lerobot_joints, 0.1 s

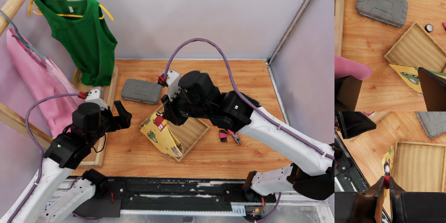R joints 59 81 90 -44 -2 7, 194 32 300, 39 72 -57, 83 -55 -13, 9. L joints -27 39 46 -36 -13 -27, 231 214 220, 86 -18 -48, -2 -95 31, 88. Camera -117 11 846, 51 3 -86, 2 -100 -2
{"right_j1.pos": 58.8, "right_j2.pos": 80.9, "right_j3.pos": 89.9, "right_j4.pos": -44.0, "right_j5.pos": -1.9, "right_j6.pos": 6.5, "right_grip.pos": 10, "left_j1.pos": -26.8, "left_j2.pos": 38.6, "left_j3.pos": 45.5, "left_j4.pos": -35.8, "left_j5.pos": -13.2, "left_j6.pos": -27.5, "left_grip.pos": 100}

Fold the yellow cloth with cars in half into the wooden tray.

{"right_j1.pos": 47.6, "right_j2.pos": 89.7, "right_j3.pos": 97.0, "right_j4.pos": -48.9, "right_j5.pos": -13.0, "right_j6.pos": 1.0, "right_grip.pos": 3, "left_j1.pos": -26.8, "left_j2.pos": 38.6, "left_j3.pos": 45.5, "left_j4.pos": -35.8, "left_j5.pos": -13.2, "left_j6.pos": -27.5, "left_grip.pos": 100}
